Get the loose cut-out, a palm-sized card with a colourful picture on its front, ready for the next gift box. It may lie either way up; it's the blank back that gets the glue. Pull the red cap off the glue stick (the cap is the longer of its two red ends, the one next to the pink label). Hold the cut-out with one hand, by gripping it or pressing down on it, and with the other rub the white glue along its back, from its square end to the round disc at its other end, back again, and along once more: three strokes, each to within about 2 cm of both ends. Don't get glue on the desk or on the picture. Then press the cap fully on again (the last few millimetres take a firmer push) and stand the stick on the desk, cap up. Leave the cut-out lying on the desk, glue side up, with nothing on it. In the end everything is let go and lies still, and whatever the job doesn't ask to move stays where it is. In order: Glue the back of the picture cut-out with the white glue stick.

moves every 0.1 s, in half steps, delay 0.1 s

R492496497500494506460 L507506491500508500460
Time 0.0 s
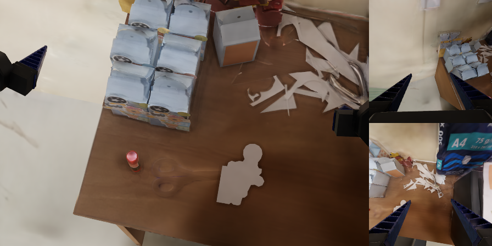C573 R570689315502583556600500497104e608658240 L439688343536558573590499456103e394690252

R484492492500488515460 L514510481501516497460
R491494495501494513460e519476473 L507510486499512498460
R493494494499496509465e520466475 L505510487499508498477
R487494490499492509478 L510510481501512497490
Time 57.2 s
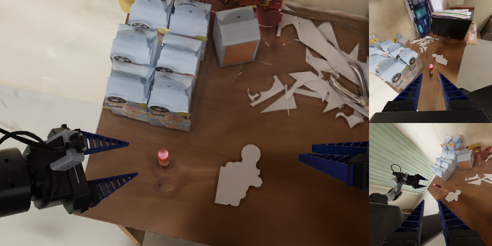C573 R537668295419551530559567546036e617646218 L482707301587541529531500405046e385687227

done
